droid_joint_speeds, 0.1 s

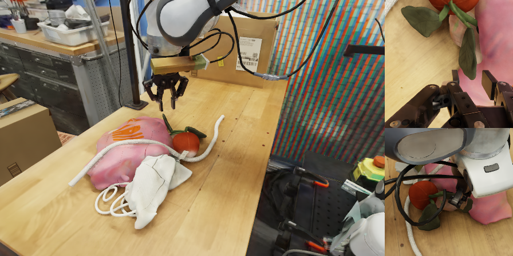R joints -4 23 10 -102 -5 125 44, 649 48 110, -1 0 -100, 60 80 0, 33. Camera 291 539 447, 39 -72 -57, -87 -50 4

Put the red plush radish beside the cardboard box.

[0.02, 0.01, 0.00, -0.03, 0.00, 0.03, 0.02, 0.60]
